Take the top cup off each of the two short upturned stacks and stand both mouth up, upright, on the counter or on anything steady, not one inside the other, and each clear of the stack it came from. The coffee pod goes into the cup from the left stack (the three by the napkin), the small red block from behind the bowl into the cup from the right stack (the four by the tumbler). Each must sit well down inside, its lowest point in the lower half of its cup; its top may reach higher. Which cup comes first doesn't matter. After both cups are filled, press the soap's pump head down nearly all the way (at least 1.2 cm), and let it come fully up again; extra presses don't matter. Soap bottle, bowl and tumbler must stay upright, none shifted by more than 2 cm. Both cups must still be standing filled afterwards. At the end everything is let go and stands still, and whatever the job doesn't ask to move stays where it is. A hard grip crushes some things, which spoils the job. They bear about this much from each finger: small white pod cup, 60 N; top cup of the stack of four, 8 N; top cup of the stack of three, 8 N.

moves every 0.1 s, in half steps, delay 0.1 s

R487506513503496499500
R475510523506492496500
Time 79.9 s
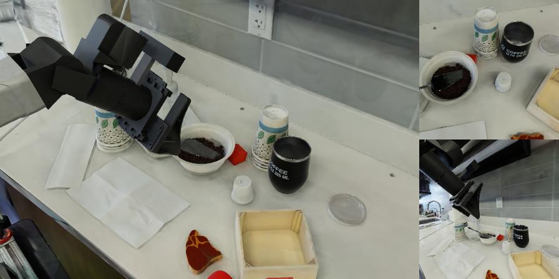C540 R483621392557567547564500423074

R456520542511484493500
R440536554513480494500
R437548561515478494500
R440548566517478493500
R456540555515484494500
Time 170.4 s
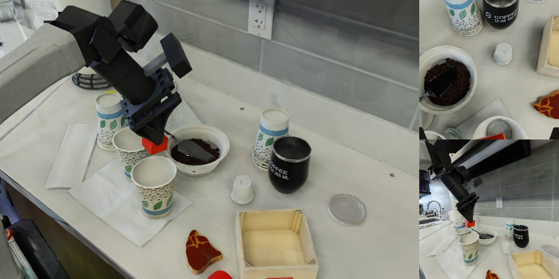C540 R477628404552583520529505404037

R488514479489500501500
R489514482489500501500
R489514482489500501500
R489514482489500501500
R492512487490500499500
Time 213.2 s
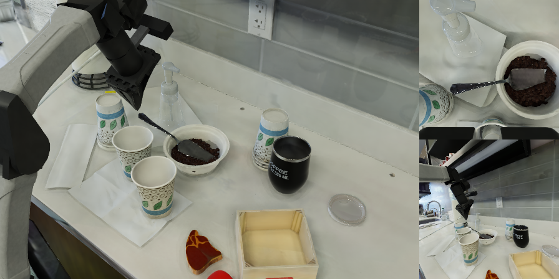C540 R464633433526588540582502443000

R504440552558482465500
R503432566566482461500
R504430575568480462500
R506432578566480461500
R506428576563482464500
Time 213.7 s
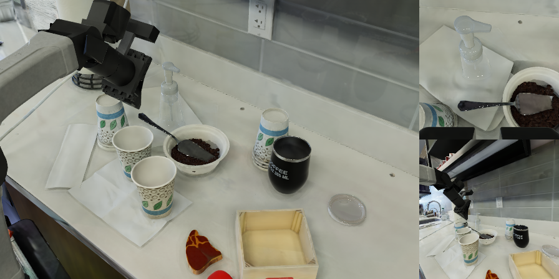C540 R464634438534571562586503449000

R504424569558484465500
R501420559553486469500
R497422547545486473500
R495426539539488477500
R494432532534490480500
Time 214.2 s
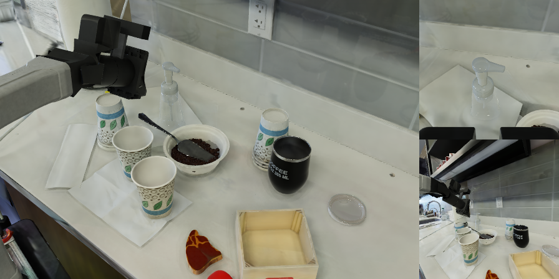C540 R466630447538547580590503456000

R490438528530490480500
R490442524527490482500
R487446521525490483500
R485450512520492485500
R485452508515494488500
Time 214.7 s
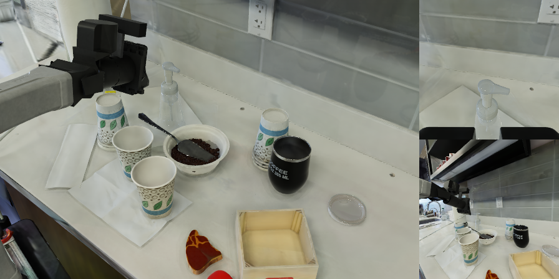C540 R467627452538534586591502459000

R484454503511494491500
R483458501509494492500
R484460499509496492500
R484462497509496492500
R486466497506496494500
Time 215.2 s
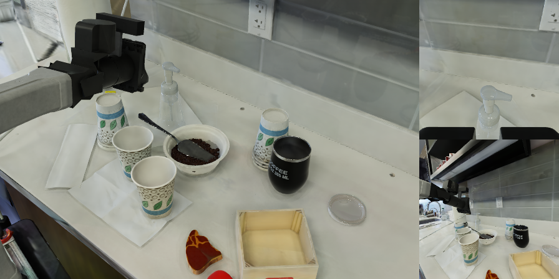C540 R467625453538531587592501460000

R494480498504498495500
hold
R501506503
R501508503
R499508502
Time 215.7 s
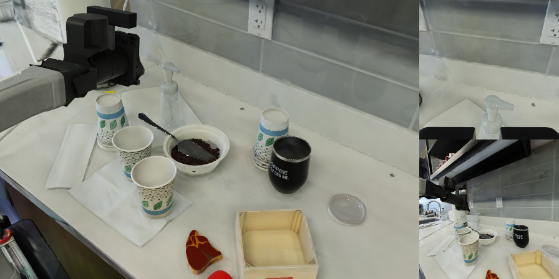C540 R465621452537526589592499461000

R499508502
R501508503
R502508501
R502508501
R502508501
R502508501
R502506501
R502506501
R502506501
R502506501
R502506501
R502506501
R502506501
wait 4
R507498511
R513494523
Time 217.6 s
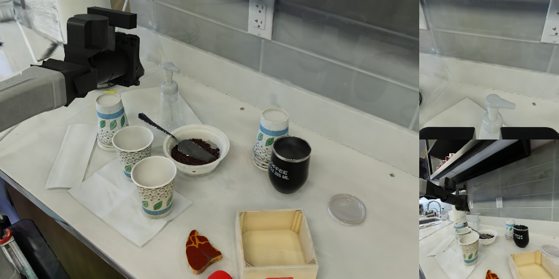C540 R465621453537527589592499462000

R523488546
R531474559
R536468569
R535472565
R526480549
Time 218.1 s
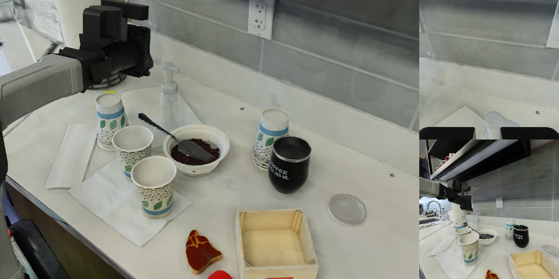C540 R470621464537528589592499462000

R521490539
R519494532
R519492532
R516494527
R512496521
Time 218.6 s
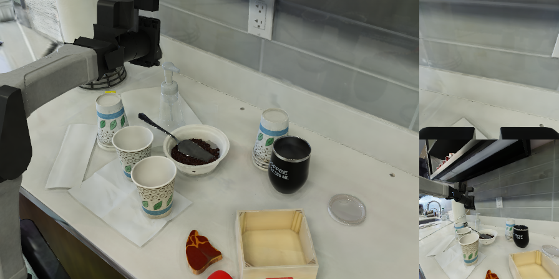C540 R474621473537528589592499462000

R512496515
R510496514
R510496514
R512496515
R511494512
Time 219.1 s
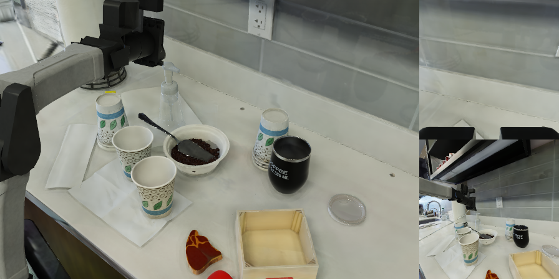C540 R475624476537529588592499462000

R509490510
R507486504
R508482503
R506480502
R506480502
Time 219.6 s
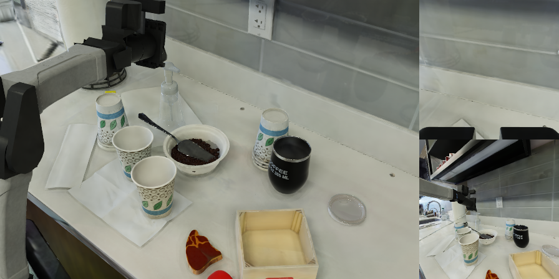C540 R475625477537529588592499462000

R506482502
R504490501
R504498499
R502504501
R500506500
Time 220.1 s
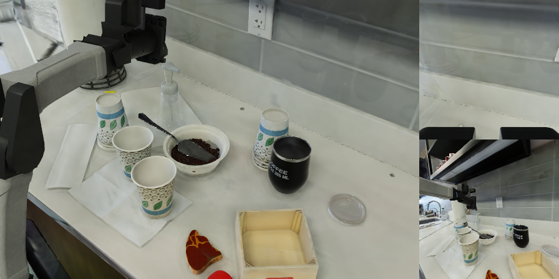C540 R476622477537527589592499461000

R497504501
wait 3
R500506500
R500510500
R500518500
R500526500
R500538500
R500548500
R500538500
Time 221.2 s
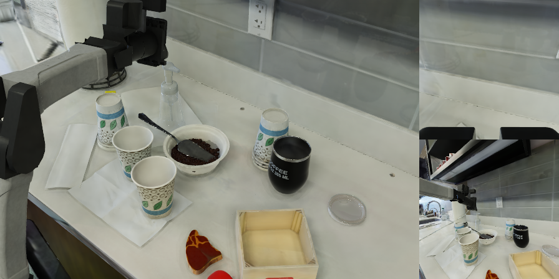C540 R476625477537528589592500462000

R499528502
R500526500
R500534500
R499532497
R499538496
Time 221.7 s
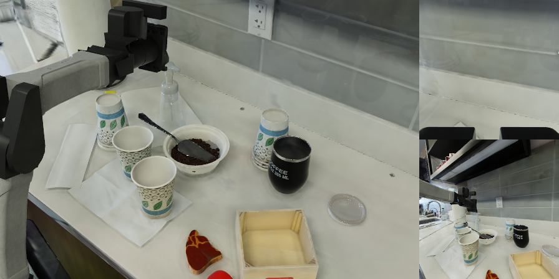C540 R476627478537526589592500462000

R497544495
R497550495495502503500
R496552492492502504500
R497552491492502504500
R495552490490502505500
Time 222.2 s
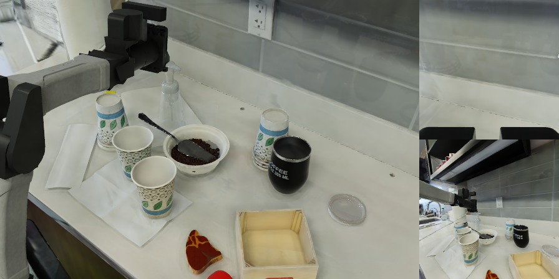C540 R477627479537522590592500462000

R495552490490502505500
R496552488487502506500
R496552488487502506500
R494550487487502506500
R494548487487502506500
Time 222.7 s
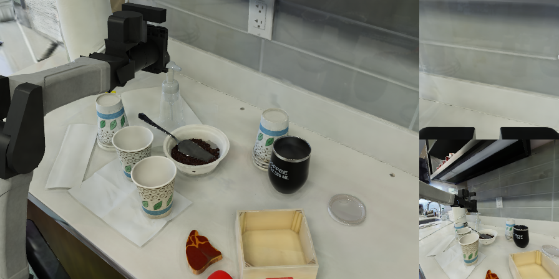C540 R477628479538521590592500462000

R496540488487502506500
R499528489490502505500
R498518493492500504500
R498518493492500504500
R496508492492500504500
R496498492492500504500
R496478492492500504500
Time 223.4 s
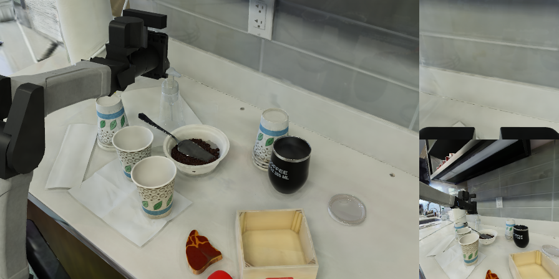C540 R477631478537523590592500462000

R496460492492500504500
R497430495
R499402497
R502414501
R503440505507500498500
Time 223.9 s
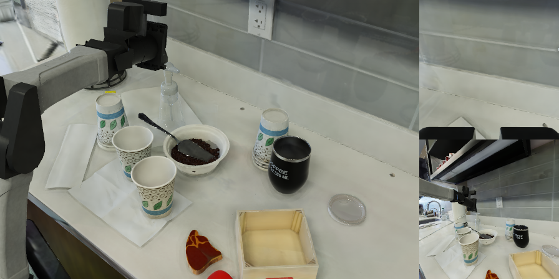C540 R476626476537531588592500462000

R504454512510500495500
R507444517517500493500
R508432520520500490500
R508434520520500492500
R508434520520500492500
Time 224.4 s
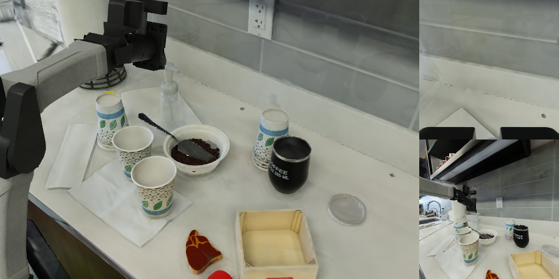C540 R475627475536536586592500462000

R507440517520500492500
R504454512517500493500
R503468509512500496500
R503474505509500497500
R501480503507500498500
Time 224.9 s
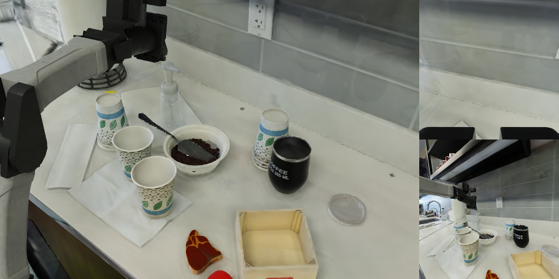C540 R476622477537530588592500462000

R499484502
R500488500
R499492497
R499494497
R499496497
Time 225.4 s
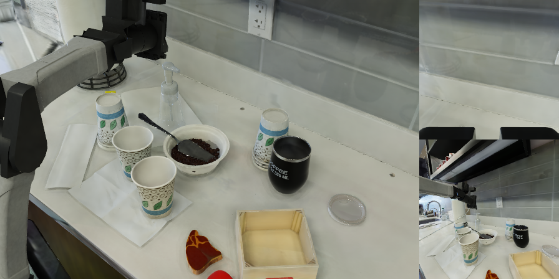C540 R476620478537528589592500462000

R499496497
R499496497
R499496497
R499496497
R499496497
R499496497
R499496497
R499496497
R496482492500500500540
R494468485500500500540
R486450468500500500540
R477440448498500499540
R468440426498500499527
R465448416497500501516
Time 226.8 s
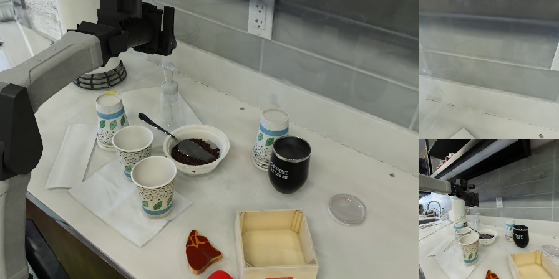C540 R475613474537526589592500462066

R465476416493500502500
R476514446488500504500
R483544456483500507500
R485560463480500508500
R482560458480500508500
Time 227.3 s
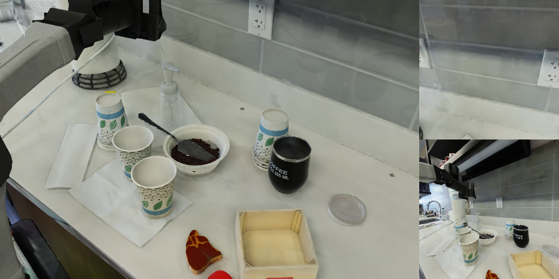C540 R470599462538520591592500462074

R482542458485500506500
R486526461491500503500
R486522468491500503500
R488528473491500503500
R491536478488500504500
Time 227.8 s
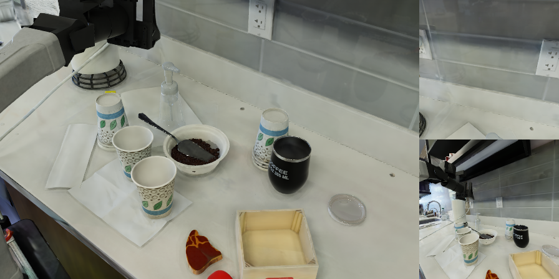C540 R467599456538522590592500462074

R491542476485500506500
R491540478485500506500
R492540480488500504500
R493540483488500504500
R496542488488500504500
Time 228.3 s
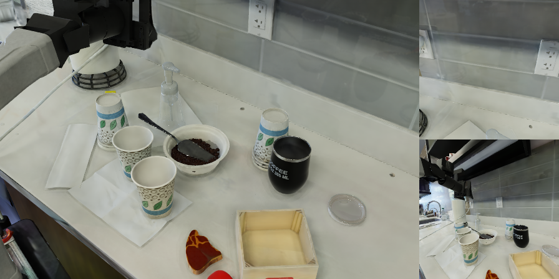C540 R466599453538522590592500462074

R496540492488500504500
R498542493488500504500
R498540493488500504500
R498536493488500504500
R497524495492500504500
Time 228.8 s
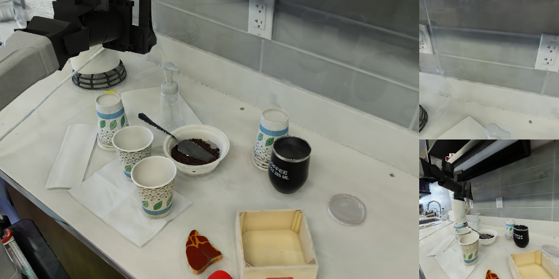C540 R466602453537525589592500462074

R499512497
R500506500
hold
hold
hold
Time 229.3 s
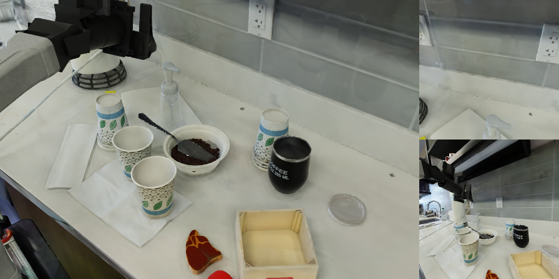C540 R465604452537528589592500462074

hold
hold
hold
hold
hold
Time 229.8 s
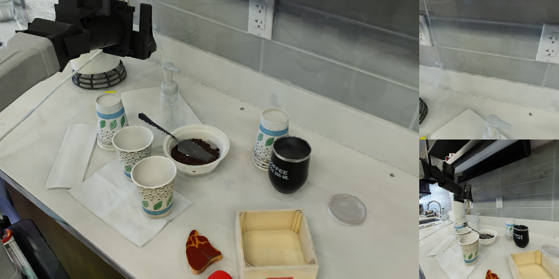C540 R465604452537528589592500462074

hold
hold
hold
hold
hold
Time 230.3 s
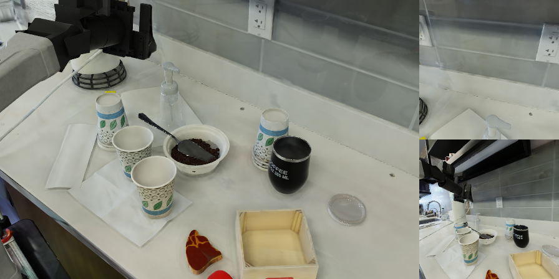C540 R465604452537528589592500462074

done
